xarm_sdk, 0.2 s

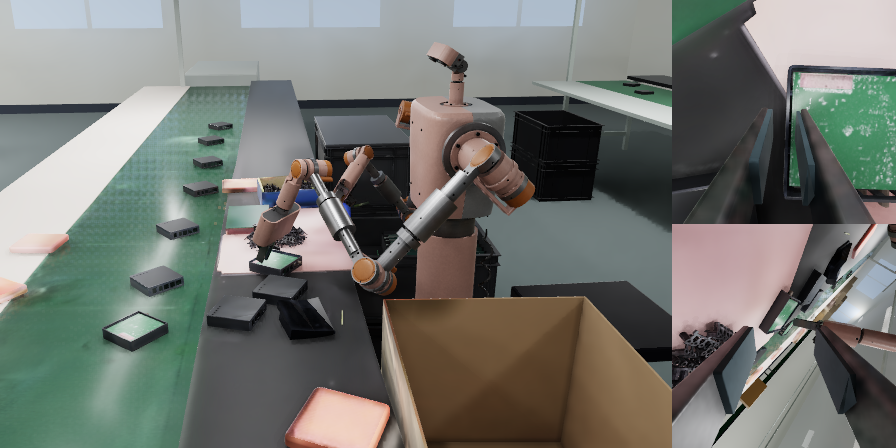R 349 -97 114, 51 75 -42, -26 60 76, 40. L 556 130 62, 35 -25 -90, -57 -82 1, 14. Camera 524 1712 729, -10 -93 -34, -99 11 0
right.set_servo_cartesian([349.0, -97.3, 114.0, 118.9, 30.1, 161.0])
right.set_gripper_position(440)
left.set_servo_cartesian([555.6, 130.3, 61.7, 179.4, -25.3, -34.6])
left.set_gripper_position(158)

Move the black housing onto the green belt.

right.set_servo_cartesian([349.0, -97.4, 114.0, 118.9, 30.1, 161.0])
right.set_gripper_position(436)
left.set_servo_cartesian([553.8, 130.4, 51.1, 179.5, -25.6, -34.7])
left.set_gripper_position(153)
